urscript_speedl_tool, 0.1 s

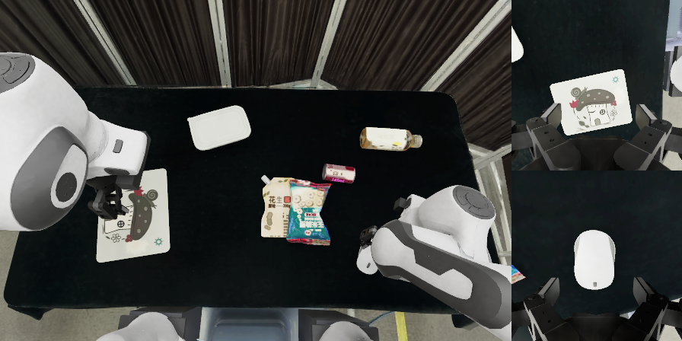R 336 782 69, -10 98 -17, 89 1 -45, 85. L -251 551 174, -1 100 -4, -7 -4 -100, 85. Camera 853, 1 93 36, 100 -1 0

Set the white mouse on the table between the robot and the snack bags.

speedl(in_tool([0.018, -0.008, 0.064, 0.00, 0.00, 0.00]), a=5) # right
rq_move(0) # right
speedl(in_tool([0.000, 0.000, 0.000, 0.00, 0.00, 0.00]), a=5) # left
rq_move(0) # left
